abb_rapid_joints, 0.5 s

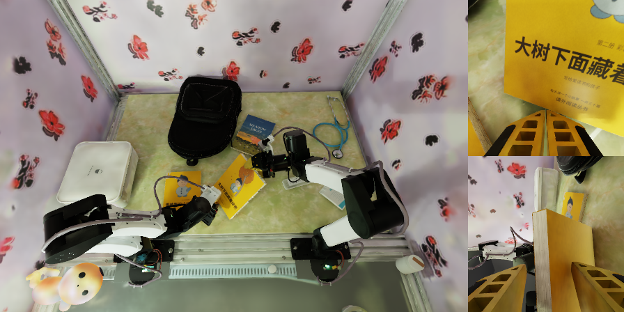R joints 18 88 37 11 -73 47, 243 -58 149, -8 98 -19, 11 -18 -98, 45. L joints -67 77 13 20 -20 -18, 169 68 12, 59 -47 -66, -62 -78 0, 0. Camera -116 0 846, 51 -1 -86, -1 -100 0
T_ROB_R: MoveAbsJ [18.3,87.5,37.3,11.3,-72.7,46.6], vmax, fine, tool0;
T_ROB_R: g_MoveTo 45.4;
T_ROB_L: MoveAbsJ [-66.7,76.7,12.6,19.9,-19.7,-18.3], vmax, fine, tool0;
T_ROB_L: g_MoveTo 0.0;

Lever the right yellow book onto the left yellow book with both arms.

T_ROB_R: MoveAbsJ [21.5,84.8,45.9,-17.0,-55.2,24.6], vmax, fine, tool0;
T_ROB_R: g_MoveTo 40.8;
